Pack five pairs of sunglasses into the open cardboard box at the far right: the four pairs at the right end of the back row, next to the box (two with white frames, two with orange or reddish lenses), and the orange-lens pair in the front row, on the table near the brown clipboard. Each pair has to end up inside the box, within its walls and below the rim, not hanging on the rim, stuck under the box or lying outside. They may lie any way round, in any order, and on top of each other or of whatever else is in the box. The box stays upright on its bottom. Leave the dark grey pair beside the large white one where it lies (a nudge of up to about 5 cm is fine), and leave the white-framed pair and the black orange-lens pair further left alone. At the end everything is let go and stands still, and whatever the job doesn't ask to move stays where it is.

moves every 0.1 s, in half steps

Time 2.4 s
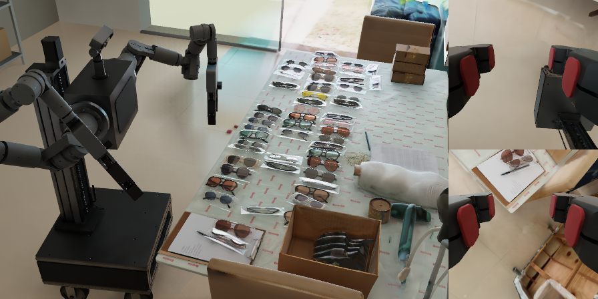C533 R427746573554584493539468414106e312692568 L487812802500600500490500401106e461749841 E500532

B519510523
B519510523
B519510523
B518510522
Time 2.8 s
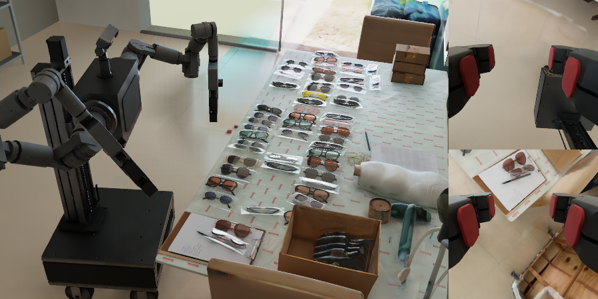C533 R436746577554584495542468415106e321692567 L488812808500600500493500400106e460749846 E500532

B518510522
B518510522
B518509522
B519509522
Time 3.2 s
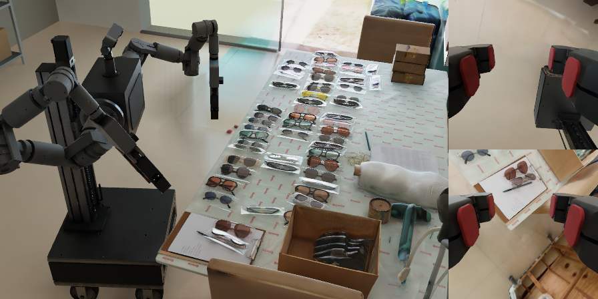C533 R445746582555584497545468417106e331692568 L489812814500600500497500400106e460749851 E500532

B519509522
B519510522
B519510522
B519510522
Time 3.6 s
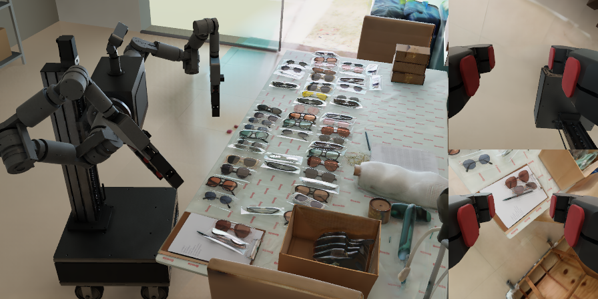C533 R456746587555584500549468419106e342692568 L489812821500600500501500400106e459749857 E500532

B519510522
B518509523
B518509522
B518509522
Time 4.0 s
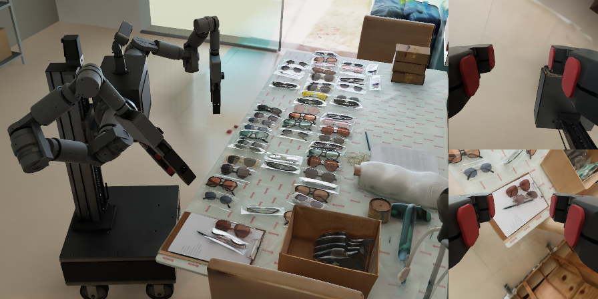C533 R465746593555584502552468421106e352692569 L490812828500600500505500400106e458749863 E500532

B519509522
B519510522
B515508517
B510505511
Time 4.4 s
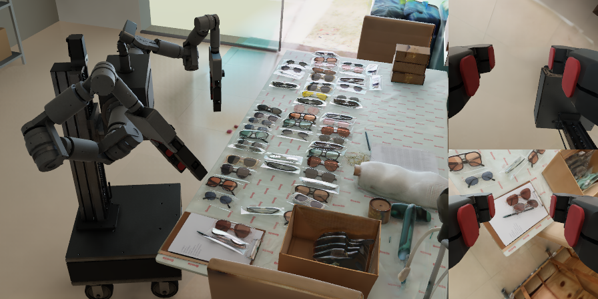C533 R473746598555584504555468423106e361692571 L490812834500600500509500400106e457749867 E500532

B506503506
hold
hold
hold
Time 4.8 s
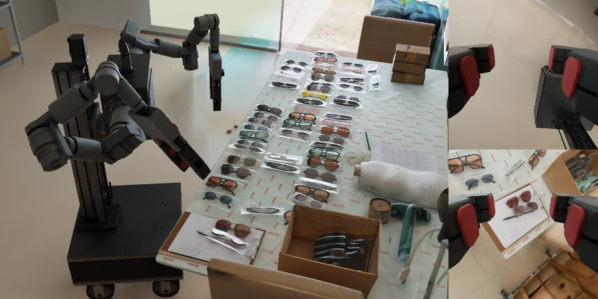C533 R475746599554584504555468423106e363692571 L489812835500600500510500400106e456749869 E497533

hold
E300541
E300541
E342517
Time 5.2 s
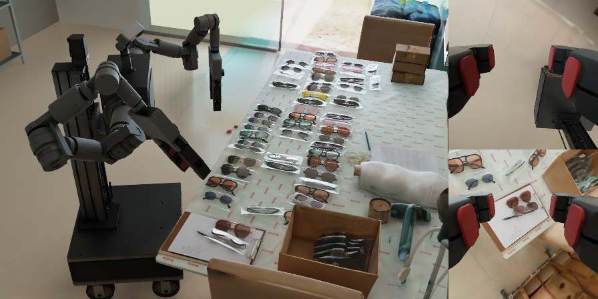C533 R475746599554584504555468423106e363692571 L490812835500600500510500400106e456749869 E477540

E413501
E475500
hold
hold
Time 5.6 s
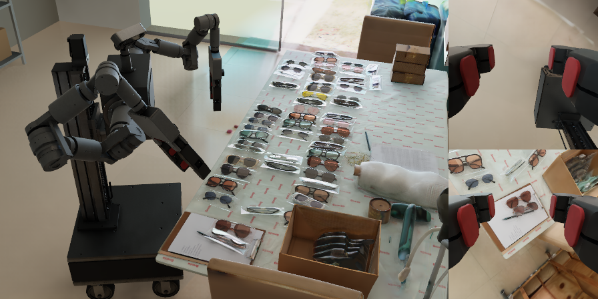C533 R475746599554584504555468423106e363691571 L490812835500600500510500400106e456749869 E460540

R501500502501502502500e501496502
R505500504504506502500e506486508
R510500507506514505500e510474515
R517498513509520509500e522456524
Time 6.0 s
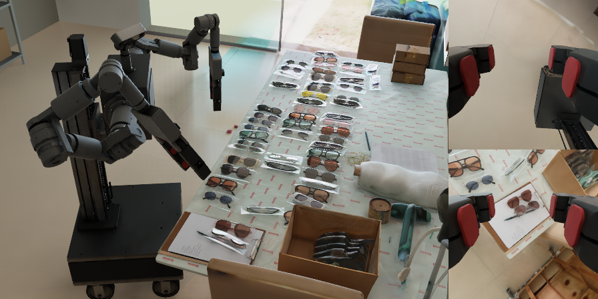C533 R476746600553585503552470420106e364689572 L490812835500600500509500400106e456749868 E460540

R522498516510526510500e529444531
R529500523513532511500e538438539
R535504532514536512500e550430546
R541510537512538513500e564426552
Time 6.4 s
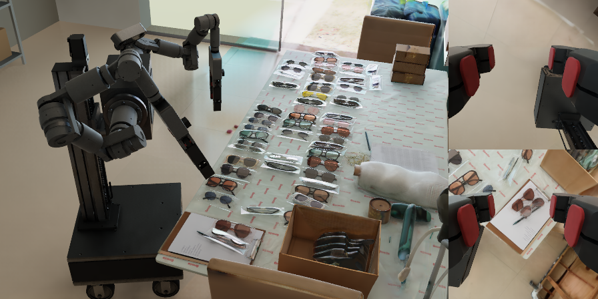C533 R482746604547589500534482408106e372676580 L490812835500600500509500400106e456749868 E460540

R547520545513540515500e578428557
R551530554513540515500e590432561
R555540564512542516500e602438567
R555552574512542516500e612446570
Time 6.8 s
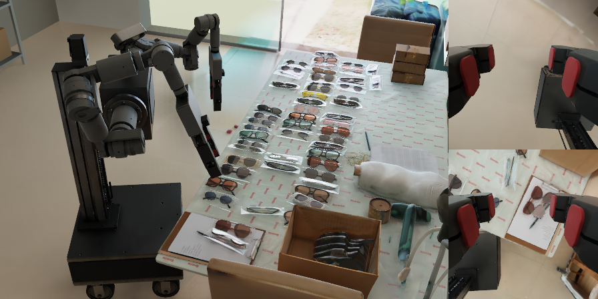C533 R494753617535594495502494400106e393661594 L490812835500600500509500400106e456749868 E460540

R551566581512540516500e617460571
R546578588510540517500e622474570
R539588595511538519500e626486572
R527598599511536519500e619500570
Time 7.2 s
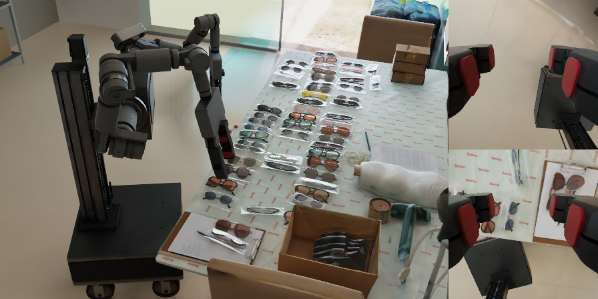C533 R503769635521598495474501403106e417656609 L490812835500600500509500400106e456748868 E460540

R515602600508534519500e612512567
R504602598508532519500e603520561
R493598593507528517500e591526555
R487590585506526515500e579530549
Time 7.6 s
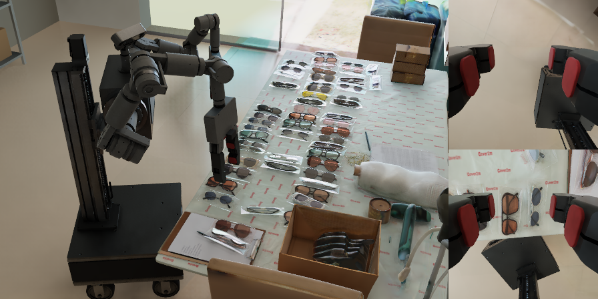C533 R504786652510599497455502411106e436659620 L490812835500600500509500400106e456748868 E460540

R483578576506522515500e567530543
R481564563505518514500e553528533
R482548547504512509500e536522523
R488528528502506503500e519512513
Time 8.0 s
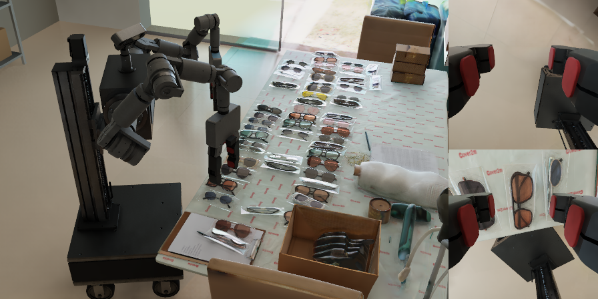C533 R501800665501600500444500417106e448664627 L490812835500600500509500400106e456748868 E460540

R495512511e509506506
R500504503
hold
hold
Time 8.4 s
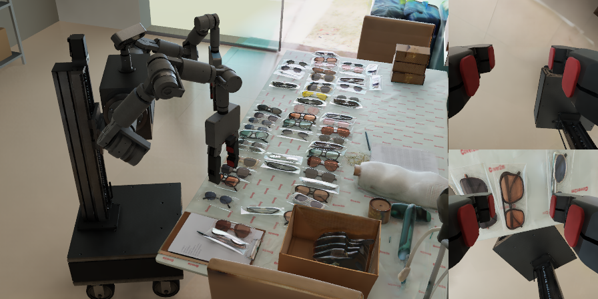C533 R501800668501600501443501418106e448664628 L490812835500600500510500400106e456748869 E460540

hold
R502506506498502501494
R504510512498502501494
R505510514501500502505
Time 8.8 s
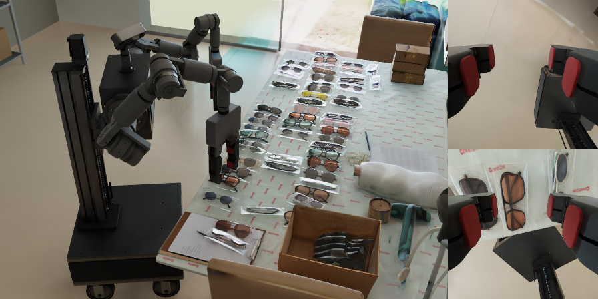C533 R501802668500600500442500418099e449665629 L490812835500600500509500400106e456748868 E460540

R504508512
R503508510500500500496
R503508510500500500493
R504508509
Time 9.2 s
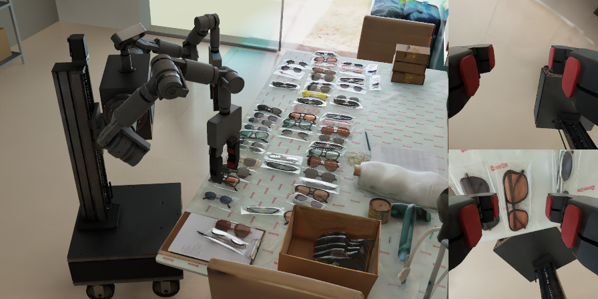C533 R502803670500600500442500418094e451667631 L490812835500600500509500400106e456748868 E460540

R503506508
R500506507
R502506506
R502504506
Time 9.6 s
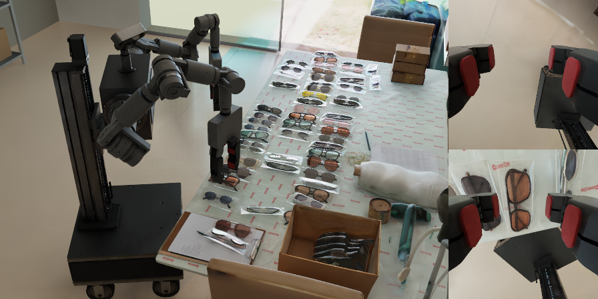C533 R503805671500600500442500418095e452667632 L490812835500600500509500400106e456748868 E460540

R502504506500500500494
R501504504500500500492
R501504504
R502504506
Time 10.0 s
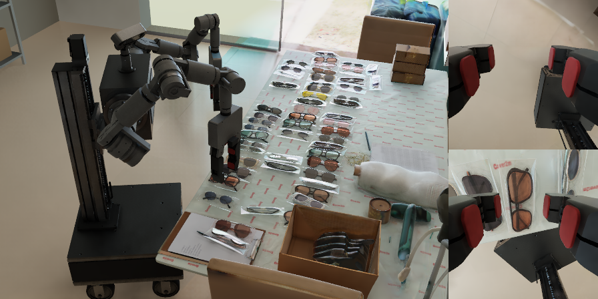C533 R503805672500600500442500418087e452668633 L490812835500600500509500400106e456748868 E460540

R502502506
R501502504
R501504504
R502504503
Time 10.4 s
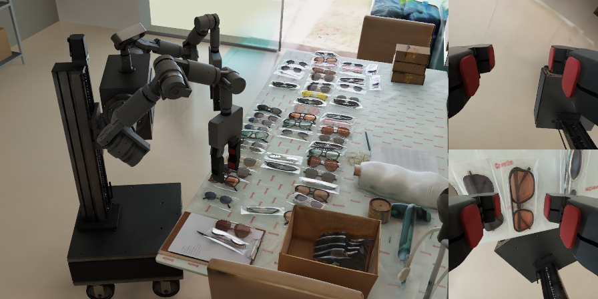C533 R503806673500600500442500418088e453668633 L490812835500600500509500400106e456748868 E460540

R502504503
R501504504
R501504504
R501504504
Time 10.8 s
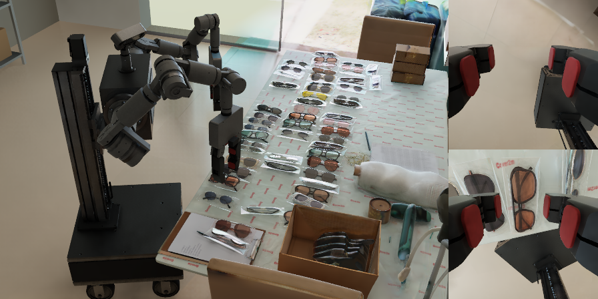C533 R503806674500600500442500418087e453669634 L490812835500600500509500400106e456748868 E460540

R501502504
hold
hold
hold
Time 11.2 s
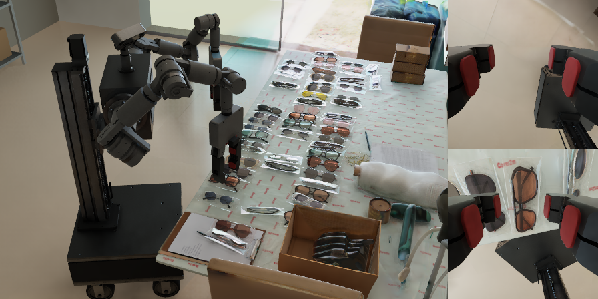C533 R504806674500600500442500418088e453669634 L490812835500600500509500400106e456748868 E460540

hold
hold
hold
hold
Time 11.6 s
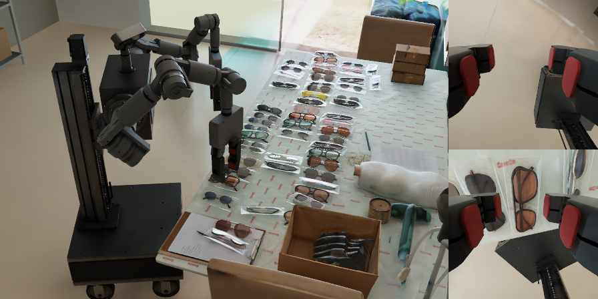C533 R504806674500600500442500418087e453669634 L490812835500600500509500400106e456748868 E460540

hold
hold
hold
hold
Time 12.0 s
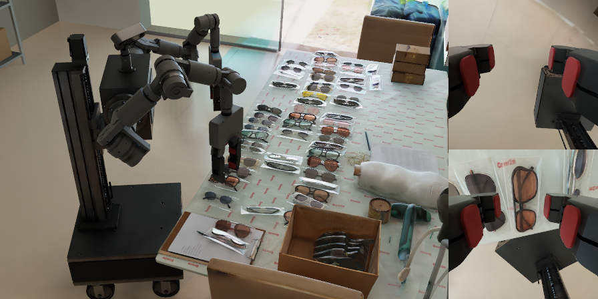C533 R504806674500600500442500418088e453669634 L490812835500600500509500400106e456748868 E460540

hold
hold
hold
hold
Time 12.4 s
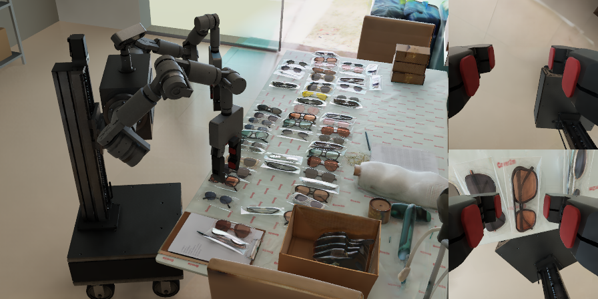C533 R504806674500600500442500418087e453669634 L490812835500600500509500400106e456748868 E460540

hold
hold
hold
hold
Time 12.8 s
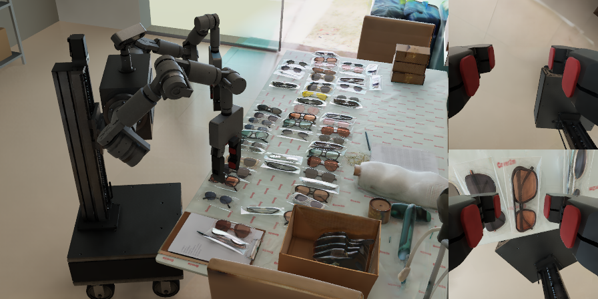C533 R504806674500600500442500418088e453669634 L490812835500600500509500400106e456748868 E460540

hold
hold
hold
hold
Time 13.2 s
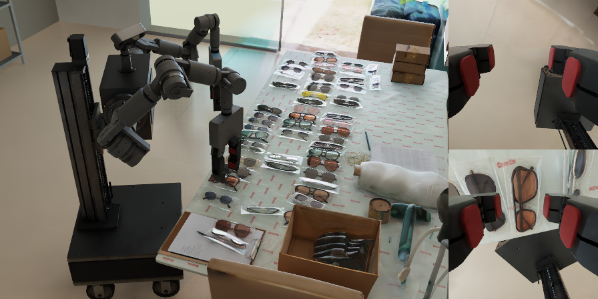C533 R504806674500600500442500418087e453669634 L490812835500600500509500400106e456748868 E460540

hold
hold
hold
hold
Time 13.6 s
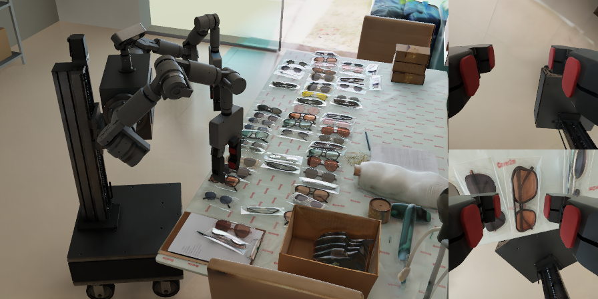C533 R504806674500600500442500418088e453669634 L490812835500600500509500400106e456748868 E460540

hold
hold
hold
hold
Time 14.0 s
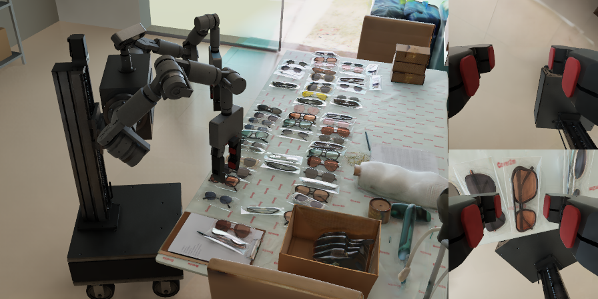C533 R504806674500600500442500418087e453669634 L490812835500600500509500400106e456748868 E460540

hold
hold
hold
hold
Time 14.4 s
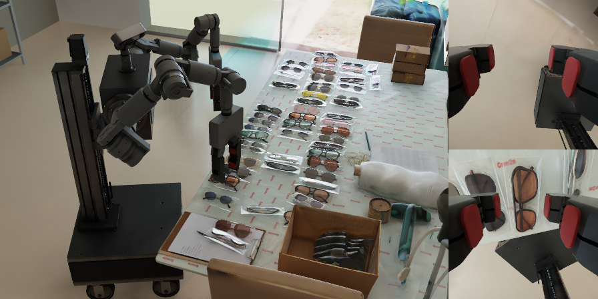C533 R504806674500600500442500418089e453669634 L490812835500600500509500400106e456748868 E460540

hold
hold
hold
hold
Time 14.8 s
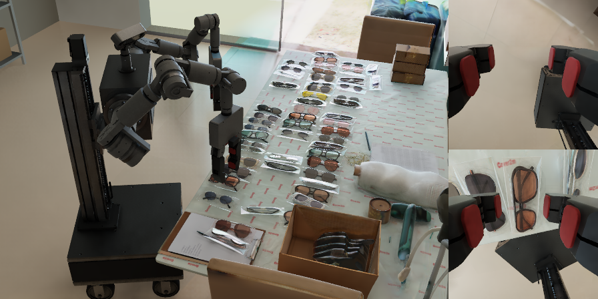C533 R504806674500600500442500418087e453669634 L490812835500600500509500400106e456748868 E460540

hold
hold
hold
hold
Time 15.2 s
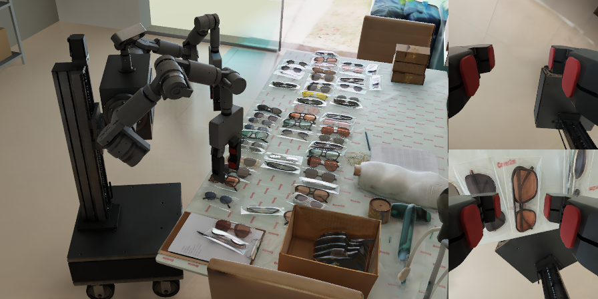C533 R504806674500600500442500418088e453669634 L490812835500600500509500400106e456748868 E460540

hold
hold
hold
hold
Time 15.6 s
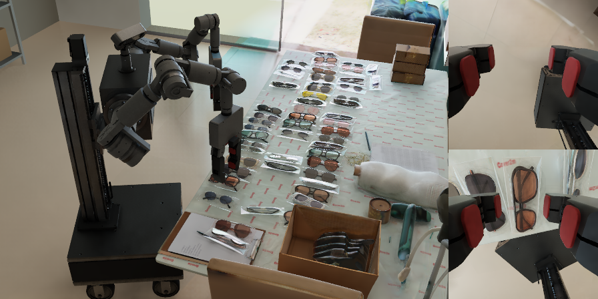C533 R504806674500600500442500418087e453669634 L490812835500600500509500400106e456748868 E460540

hold
hold
hold
hold
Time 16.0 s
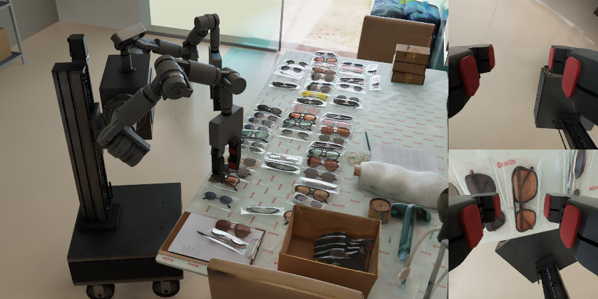C533 R504806674500600500442500418088e453669634 L490812835500600500509500400106e456748868 E460540

hold
hold
hold
hold
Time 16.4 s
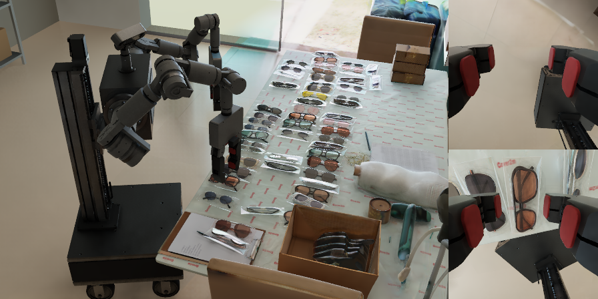C533 R504806674500600500442500418087e453669634 L490812835500600500509500400106e456748868 E460540

hold
hold
hold
hold
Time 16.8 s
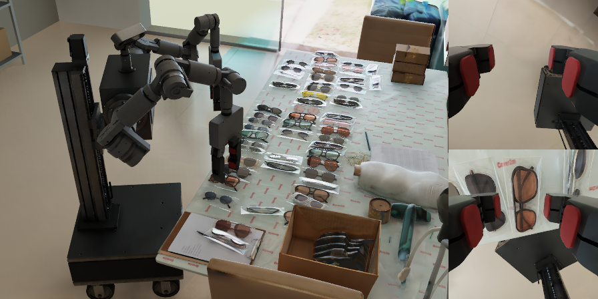C533 R504806674500600500442500418088e453669634 L490812835500600500509500400106e456748868 E460540

hold
hold
hold
hold
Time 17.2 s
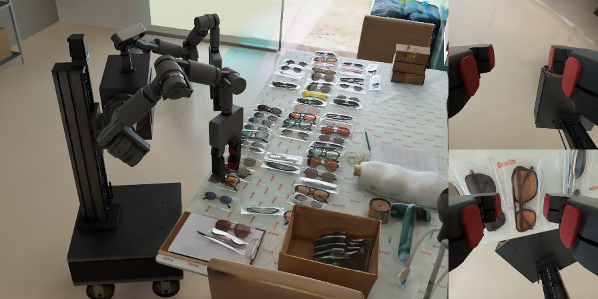C533 R504806674500600500442500418086e453669634 L490812835500600500509500400106e456748868 E460540

hold
hold
hold
hold
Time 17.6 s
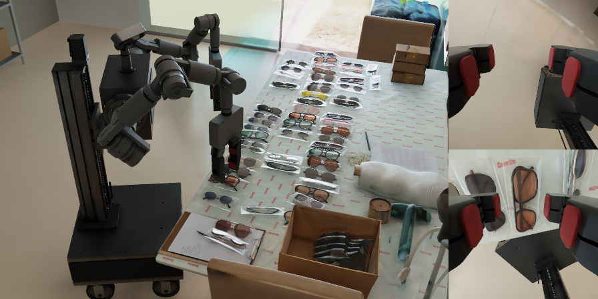C533 R504806674500600500442500418088e453669634 L490812835500600500509500400106e456748868 E460540

hold
hold
hold
hold
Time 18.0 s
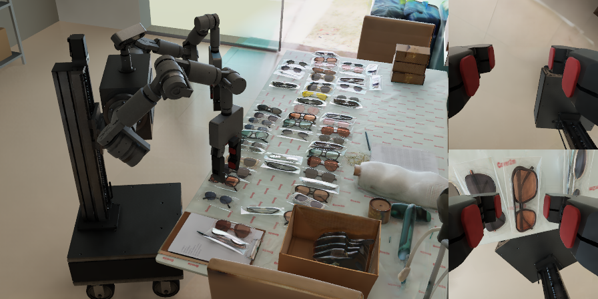C533 R504806674500600500442500418086e453669634 L490812835500600500509500400106e456748868 E460540

hold
hold
hold
hold
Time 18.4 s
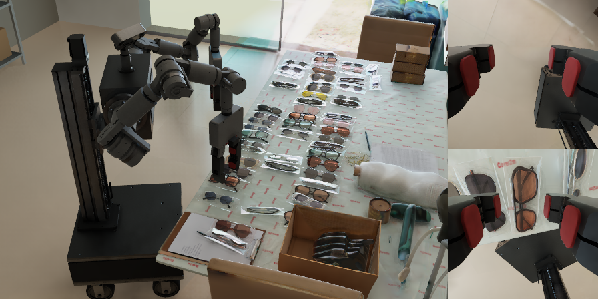C533 R504806674500600500442500418089e453669634 L490812835500600500509500400106e456748868 E460540

hold
hold
hold
hold
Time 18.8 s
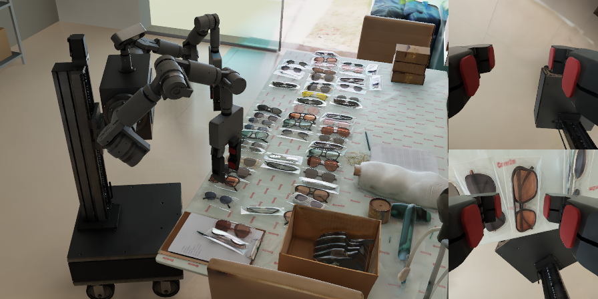C533 R504806674500600500442500418087e453669634 L490812835500600500509500400106e456748868 E460540

hold
hold
hold
hold
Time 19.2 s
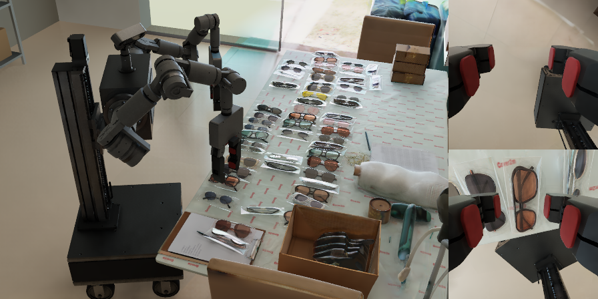C533 R504806674500600500442500418088e453669634 L490812835500600500509500400106e456748868 E460540

hold
hold
hold
hold
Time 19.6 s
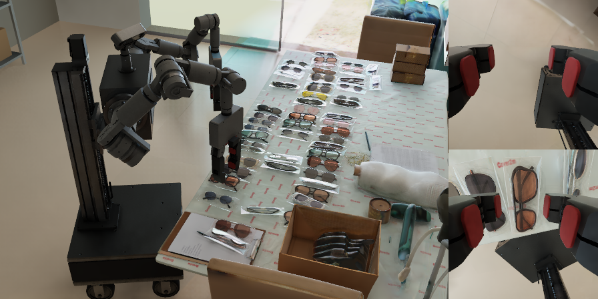C533 R504806674500600500442500418087e453669634 L490812835500600500509500400106e456748868 E460540

hold
hold
hold
hold
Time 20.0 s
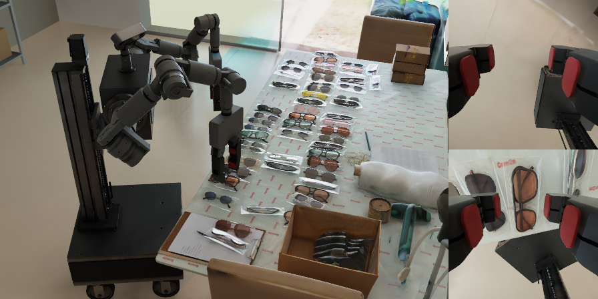C533 R504806674500600500442500418089e453669634 L490812835500600500509500400106e456748868 E460540

hold
hold
hold
hold
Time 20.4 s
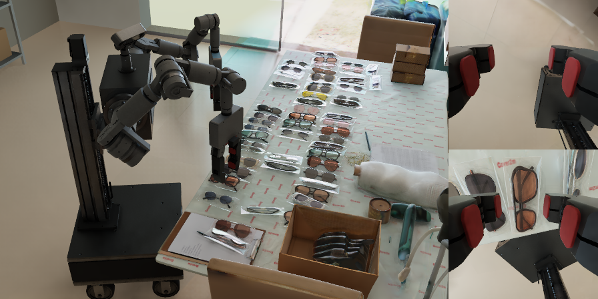C533 R504806674500600500442500418087e453669634 L490812835500600500509500400106e456748868 E460540

hold
hold
hold
hold
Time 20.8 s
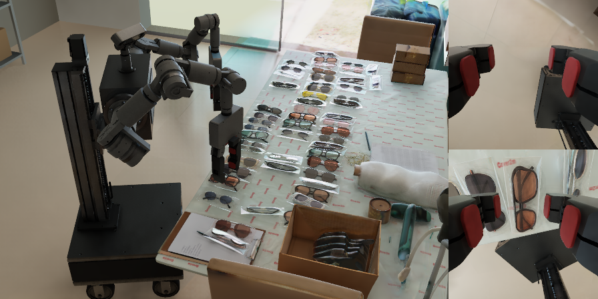C533 R504806674500600500442500418088e453669634 L490812835500600500509500400106e456748868 E460540

hold
hold
hold
hold
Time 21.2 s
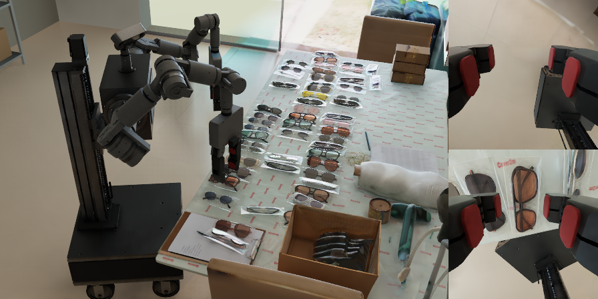C533 R504806674500600500442500418087e453669634 L490812835500600500509500400106e456748868 E460540

R497502502500500500496
R495504506500500500495
R496514508500500500480
R495524506500500500484
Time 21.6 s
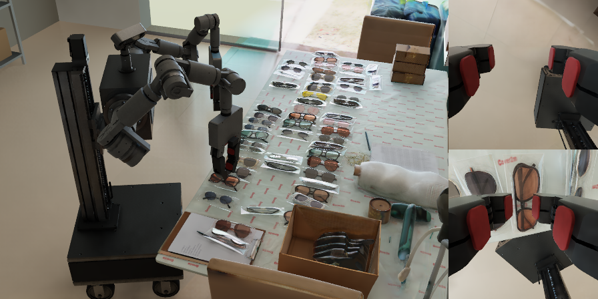C533 R503808676500600500442500418056e454669635 L490812835500600500509500400106e456748868 E460540

R497526502500500500516
R500524500
R500526500500500500505
R500528500
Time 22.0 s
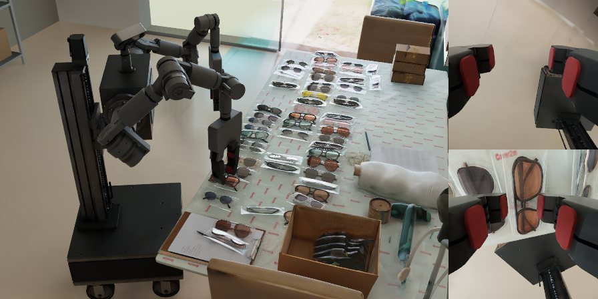C533 R503813676500600500442500418065e455671636 L490812835500600500509500400106e456748868 E460540

R500528500
R500528500
R500518500500500500494
R500510500
